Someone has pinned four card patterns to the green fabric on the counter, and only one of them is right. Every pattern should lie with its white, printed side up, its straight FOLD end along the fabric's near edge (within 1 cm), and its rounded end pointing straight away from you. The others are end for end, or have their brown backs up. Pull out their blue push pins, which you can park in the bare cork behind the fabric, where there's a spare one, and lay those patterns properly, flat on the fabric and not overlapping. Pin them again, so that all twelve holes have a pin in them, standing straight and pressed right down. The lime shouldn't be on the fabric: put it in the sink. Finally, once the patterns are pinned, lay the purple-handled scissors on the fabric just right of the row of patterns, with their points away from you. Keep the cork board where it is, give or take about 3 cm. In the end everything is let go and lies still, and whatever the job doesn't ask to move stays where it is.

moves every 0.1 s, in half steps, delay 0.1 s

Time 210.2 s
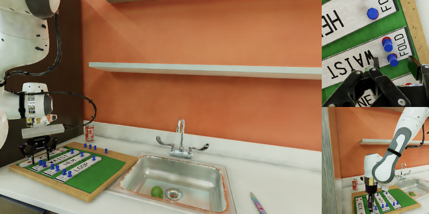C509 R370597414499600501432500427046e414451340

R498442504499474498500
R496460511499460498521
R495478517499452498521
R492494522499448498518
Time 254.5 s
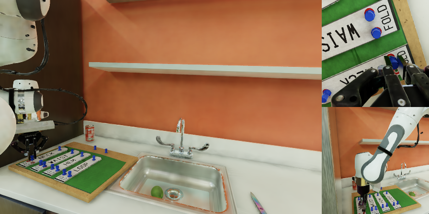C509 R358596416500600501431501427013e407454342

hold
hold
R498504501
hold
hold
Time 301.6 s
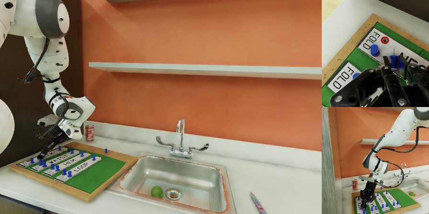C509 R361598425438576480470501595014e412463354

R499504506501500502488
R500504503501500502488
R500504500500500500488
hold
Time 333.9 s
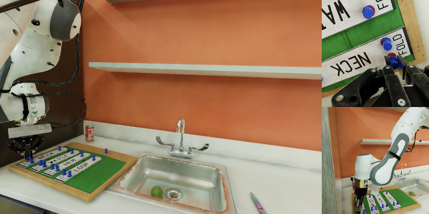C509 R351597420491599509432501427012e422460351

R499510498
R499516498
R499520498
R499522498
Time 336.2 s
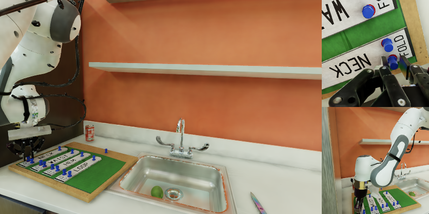C509 R351599420491599510432502427029e421461352

R502498496497500500517
R502498496497500500508
R502498496
R502498496
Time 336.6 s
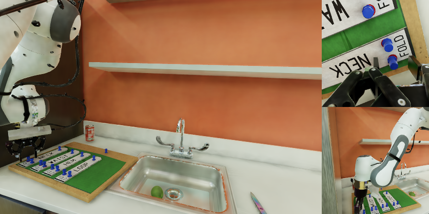C509 R351599420491599510432501427046e421461352

R502498496
R502498496
R503498498
R504498499
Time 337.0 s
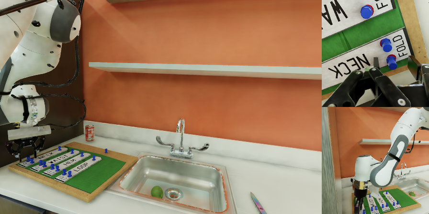C509 R351599420491599509432501427046e421461352

R503498500
hold
hold
hold
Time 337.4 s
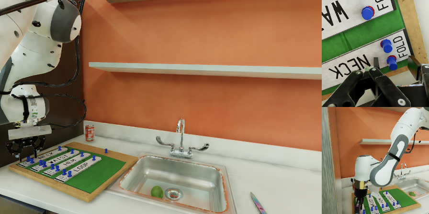C509 R351599420491599509432501427046e422461351

hold
R500478500
R500456500
R525428496500504500500
R551404490502506499500
R583422482502510496518
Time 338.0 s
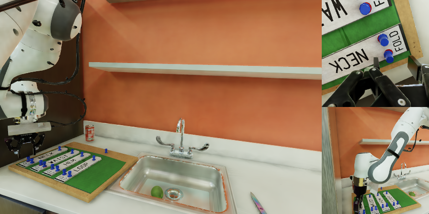C509 R351591420489599507431497428046e423458348

R606452469502512493518
R617480460504514492515
R591496463502510493507
R585496468505510496500
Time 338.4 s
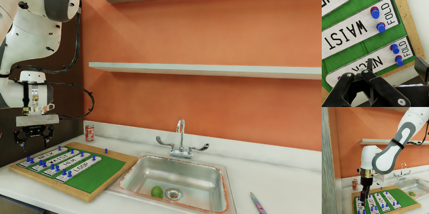C509 R365586417492600506427498432064e426451339

R583494472506512498500
R591492473507514499500
R575492479507510499500
R581492479509512498500
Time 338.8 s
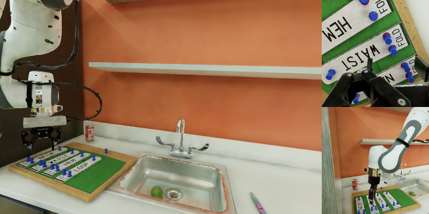C509 R375586414493600505424497436064e428448334

R582492478509512498500
R594492476507514497500
R577492482507510497500
R583492482509510495500
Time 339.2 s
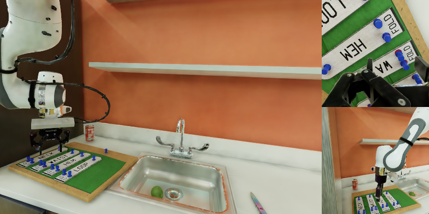C509 R388586410493600504420496441064e428445327

R585492481509512495500
R596492479509514495500
R580492485509512495500
R586492485509512493500
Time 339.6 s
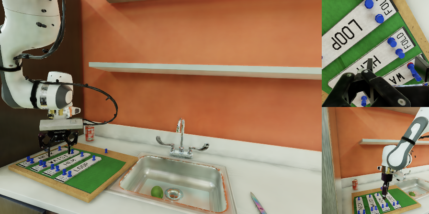C509 R399586407492600504416495445064e426443322

R588492486509512493500
R599492483509514493500
R584492487509510493500
R588492486508510491500
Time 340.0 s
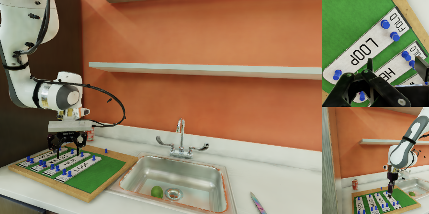C509 R408586405492600504414495450064e424441319

R593492485508512491500
R604494483508514491500
R590494487508512491500
R594494486507512492500
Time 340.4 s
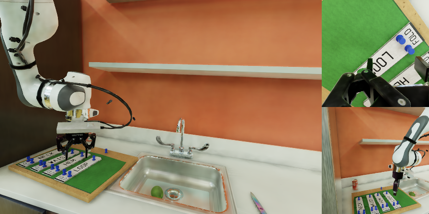C509 R421586401493600504411496455064e421440316

R597494487507514492500
R607492484507514492500
R590492484507512492500
R592492483505512493500
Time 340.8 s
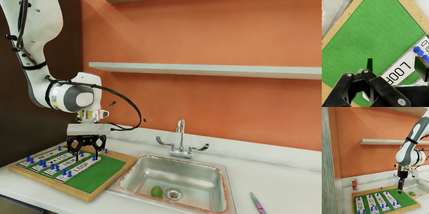C509 R431586399494600505409496459064e422440315

R593494482504512492500
R605492478504514492500
R587494481504512492500
R591494479502512493500
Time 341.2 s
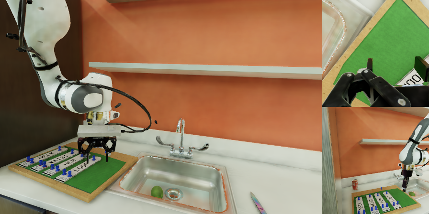C509 R444586397495600506406497466064e423440314

R592494478501512492500
R604494476501512492500
R589494480499510493500
R592494480499510493500
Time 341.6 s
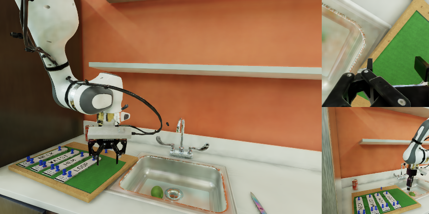C509 R454586394496600506404498471064e425440313

R593494482501510494500
R603496482499512496500
R586498485499510496500
R588500486499510498500
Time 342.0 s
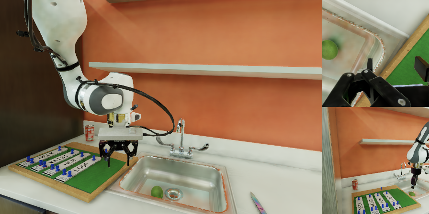C509 R468585390498600506403500477064e428440312

R590502484499510498500
R602502483499510498500
R586502485498508497500
R588504486497510500500
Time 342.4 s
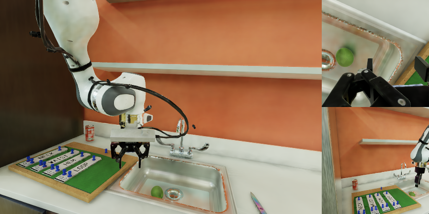C509 R479585387499600506401500483064e433441312

R590504484497510500500
R602502483496512498500
R586504485498510497500
R589504483498510497500
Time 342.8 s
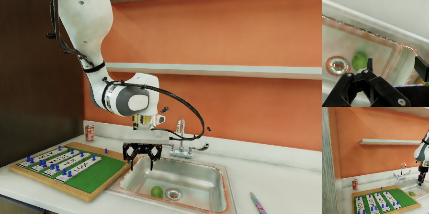C509 R491585385499600505401499488064e439442312

R592506483498512497500
R602504480496514498500
R586504483496512498500
R589506483496514498500
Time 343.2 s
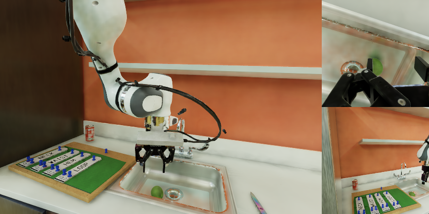C509 R500584382499600505400499492064e443443312

R593508482496514498500
R603506479496514498500
R587506481498512497500
R590508482496514498500
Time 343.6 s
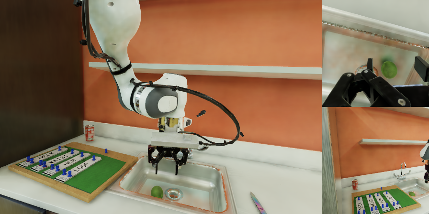C509 R513584379499600505400499499064e450445312

R593510479496514498500
R604508476495514497500
R589508480495512497500
R592510478495514497500
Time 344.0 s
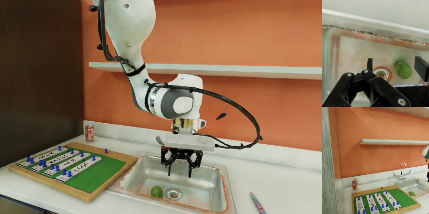C509 R523584377499600504400499503064e454447312

R595510478495514497500
R605510475495516497500
R591510479495514497500
R592510478493514498500
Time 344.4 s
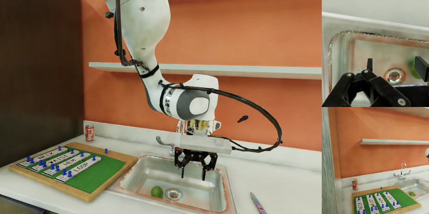C509 R536584374499600504400499509064e460451312

R597512477493514498500
R607510474493516498500
R592512478495514497500
R595514475495514497500
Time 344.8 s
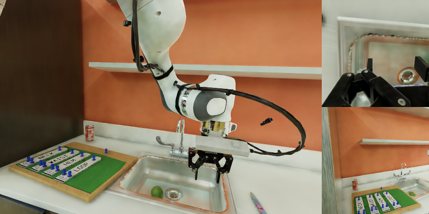C509 R546584372498600504401498514064e465454312

R600514474493516498500
R608512472492516496500
R592512475492514496500
R595514475492514496500
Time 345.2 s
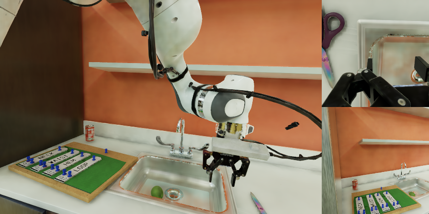C509 R559584369498600504402498520064e472459312

R598516473492516496500
R610514471492516496500
R594514474492514496500
R597516474492516496500
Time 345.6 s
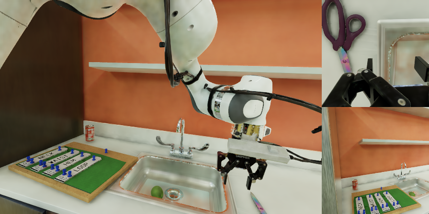C509 R568584366498600503403498525063e476464313

R601516473490516497500
R610514471490518497500
R591514476492514496500
R585528478492514496500
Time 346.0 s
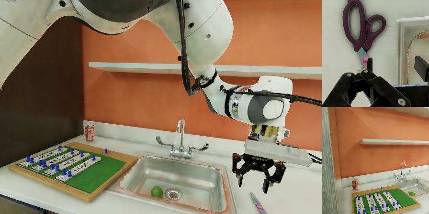C509 R580583363498600503405497530063e482470314

R575536481492512496500
R563536483492512496500
R550544486492510496500
R537546488492508496500
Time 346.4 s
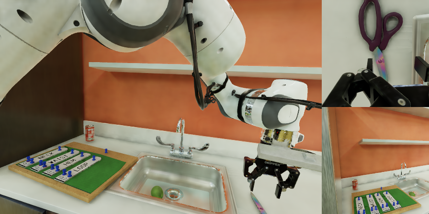C509 R587586362498600502406497534063e486477314

R528546490492506496500
R524536488492506496500
R521532488492506496500
R521528488492506493500
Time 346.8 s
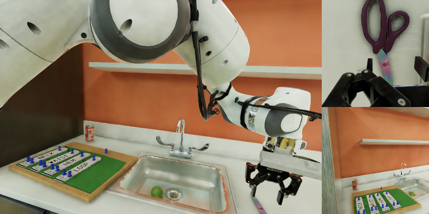C509 R589591362497600503406496534063e489481315

R520528489492506493500
R520530489492506493500
R520532489492506493500
R521528491492504493500
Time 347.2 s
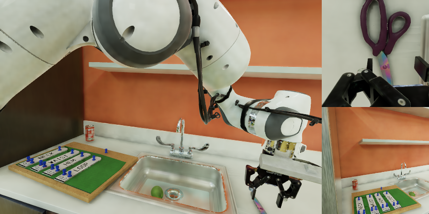C509 R589594361496600502406495535063e490483315

R524524491493504491500
R524518491493504491500
R524514491493504491500
R524514491493504491500
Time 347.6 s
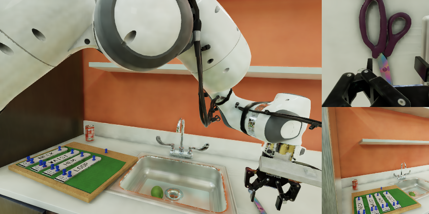C509 R588595361495600502406495535063e490484315

R524514491493504491500
R522514493493504491500
R516510498495502494500
R509506498
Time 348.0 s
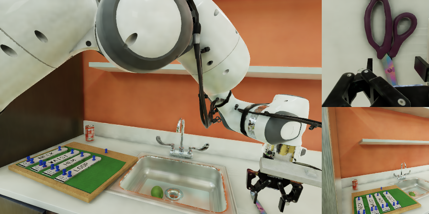C509 R591596360498600499407499536063e490484316

R504502499
R503498498
R500498497
hold
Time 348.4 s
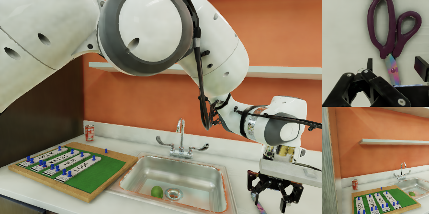C509 R592597360499600499407500536063e490485317

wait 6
R497516500
R497532500
R497546500
R500554500
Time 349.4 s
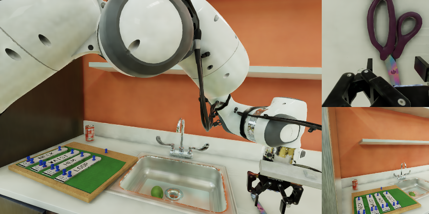C509 R591599360499600499407499536063e491486317

R503548500
R506536501
R508520501
R508506501
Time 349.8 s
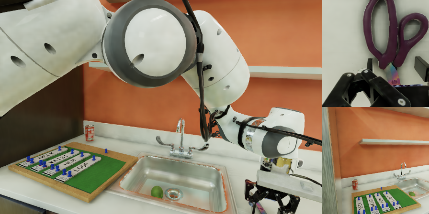C509 R590606360498600499407498537063e492489317

R510500503
R508498501
R508498501
R508500501
R507500499500500497460
R506500501500500497460
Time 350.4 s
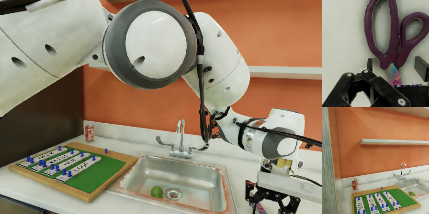C509 R591606360499600499407499537061e492490317

R503502500500500500460
R500502500500500500460
R498502501500500500460
R498502501500500500460
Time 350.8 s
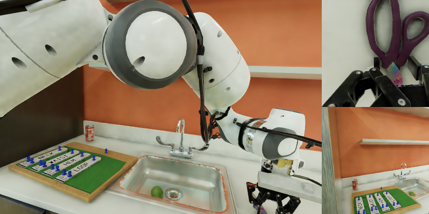C509 R591606360499600499407500537045e492490317

R498502501500500500460
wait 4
R498480501
R498460501
R496414501
R493372501
R462370507
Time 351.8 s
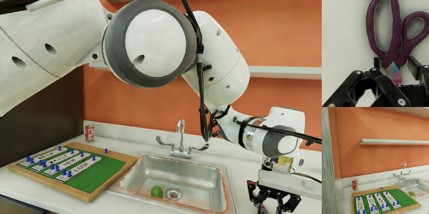C509 R593601361502600500407502537045e491487317

R426386510
R397414516499502508490
R373446517499504508490
R366466518499506508490
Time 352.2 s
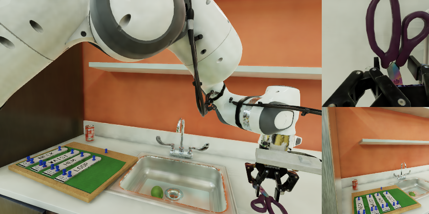C509 R587588364502600499407502536045e486478318

R366476518502506506490
R391478511502506503490
R392478509502506503490
R391476511502506503490
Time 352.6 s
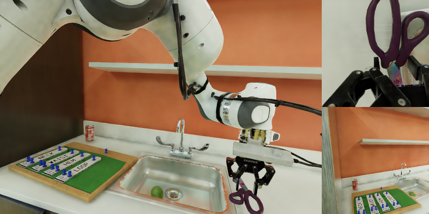C509 R575588368501600498407501536045e480470318

R383476514502506503490
R400474513504504502490
R396474514504504502490
R392474515504506502490
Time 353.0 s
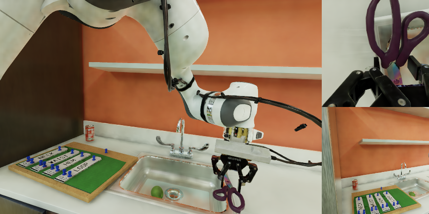C509 R563588371500600498407501537045e474464319

R384476518504506502490
R400476513503506500490
R397476516
R394476515
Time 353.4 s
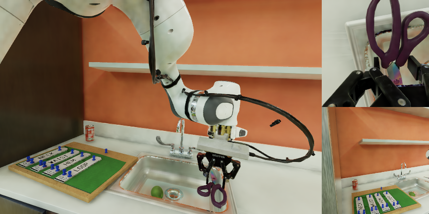C509 R550588375500600498408501538045e468458319

R386476517
R402476512
R399476511
R398476510504506502490
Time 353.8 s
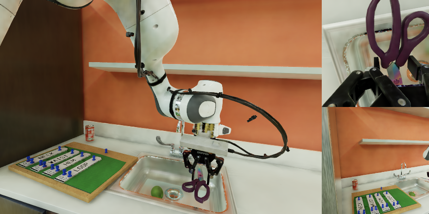C509 R540588378500600498408501538045e463455320

R389478515504506502490
R405478509501506502490
R402476512
R400476513
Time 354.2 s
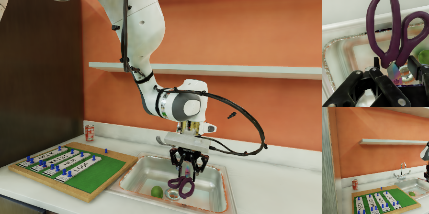C509 R527588382500600498408500539045e457451320

R392478515
R408478510
R404478508503504500490
R404478508503506500490
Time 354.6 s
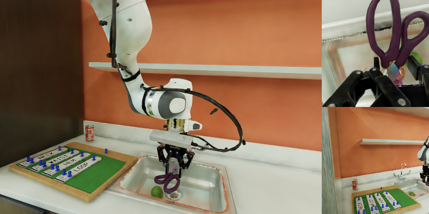C509 R516588386500600498408500540045e453449320

R393480511503506500490
R410480506
R407480508
R404480508
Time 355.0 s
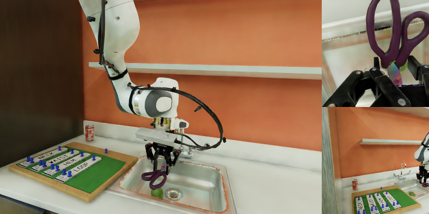C509 R505588389499600498408500540045e448447320

R396480511502506499490
R411480507502506499490
R408480507
R407480505
